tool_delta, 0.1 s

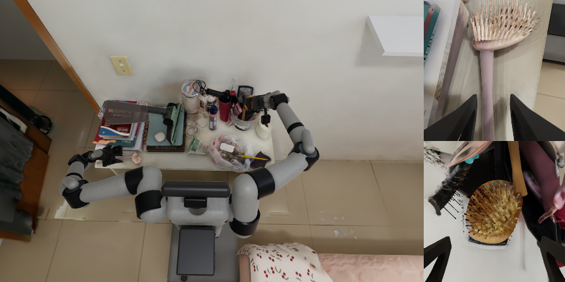R 235 994 755, -25 78 58, -94 -6 -33, 90. L -482 1207 525, 52 83 19, 19 11 -98, 33. Camera 1235, 1 88 47, 100 -1 0

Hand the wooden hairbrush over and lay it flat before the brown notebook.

R500500500500500500500 L505501492502501500501
